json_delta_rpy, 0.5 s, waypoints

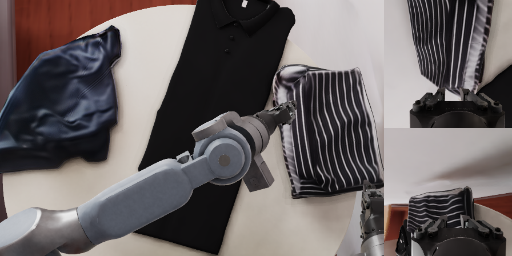R 396 -367 123, 72 -18 -67, -68 -3 -73, 24. L 579 -230 125, 57 -54 -62, -3 74 -67, 28. Camera 166 -16 1074, 36 -1 -93, -3 -100 0

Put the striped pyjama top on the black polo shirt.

{"right": {"position": {"x": 31.7, "y": -13.0, "z": -43.1}, "rotation": {"roll": 0.0, "pitch": 0.1, "yaw": 0.0}, "grip": 0.22}, "left": {"position": {"x": 30.4, "y": -28.8, "z": -42.5}, "rotation": {"roll": 0.0, "pitch": 0.1, "yaw": 0.0}, "grip": 0.26}}
